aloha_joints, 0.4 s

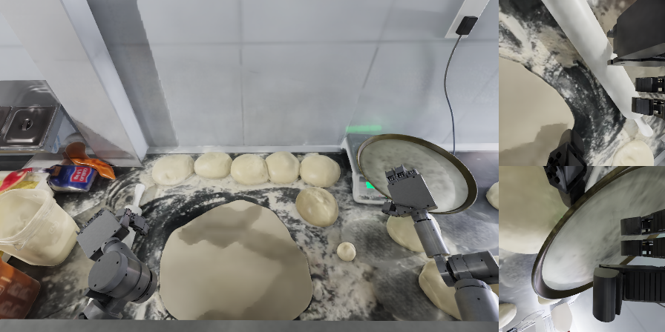R joints -86 100 -61 74 121 -37 3, 553 -516 137, 35 -48 -81, -79 31 -53, 65, tips -59 -54 144, -76 -127 142, -53 -148 141, -6 -90 64. L joints -82 -88 -61 109 77 -82 92, 406 372 147, 28 -36 -89, 23 93 -30, 89, tips -60 65 141, -78 162 130, -57 191 129, -12 105 30. Torso joints 193. Base. Camera 59 0 803, 69 1 -73, 1 -100 -1
[-1.431, -1.533, -1.060, 1.898, 1.341, -1.423, 1.598, 0.69, -0.060, 0.065, 0.141, -0.078, 0.162, 0.130, -0.057, 0.191, 0.129, -0.012, 0.105, 0.030, -1.504, 1.744, -1.067, 1.295, 2.110, -0.651, 0.044, 0.53, -0.059, -0.054, 0.144, -0.076, -0.127, 0.142, -0.053, -0.148, 0.141, -0.006, -0.090, 0.064, 0.193, 0.000, 0.000, 0.000]

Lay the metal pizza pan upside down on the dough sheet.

[-1.405, -1.499, -1.057, 1.949, 1.307, -1.396, 1.557, 0.70, -0.060, 0.065, 0.141, -0.078, 0.162, 0.130, -0.058, 0.192, 0.129, -0.012, 0.105, 0.030, -1.496, 1.727, -1.071, 1.279, 2.109, -0.653, 0.055, 0.53, -0.059, -0.054, 0.144, -0.076, -0.127, 0.142, -0.053, -0.148, 0.141, -0.006, -0.090, 0.064, 0.193, 0.000, 0.000, 0.000]
